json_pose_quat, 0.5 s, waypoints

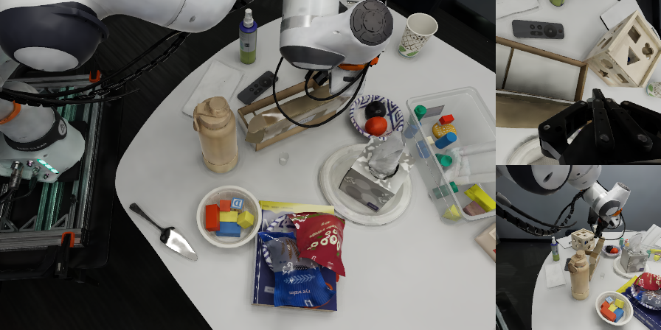R 704 108 196, 6 48 -88, 77 54 35, 0. Camera 468 -476 909, 3 43 -90, 100 -6 0
{"arm": {"position": [0.704, 0.108, 0.196], "rotation": [0.077, -0.420, -0.873, -0.235], "gripper": 0.000}}

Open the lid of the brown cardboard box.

{"arm": {"position": [0.733, 0.169, 0.126], "rotation": [0.133, -0.690, -0.689, -0.177]}}
